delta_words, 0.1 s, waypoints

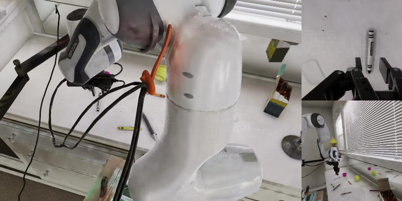R -193 782 641, 1 100 2, -100 1 1, 33. Camera 846, 0 79 61, 100 0 0

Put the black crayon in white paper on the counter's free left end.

R left 2 down 5 away 1 tipnear 1 ccw 1
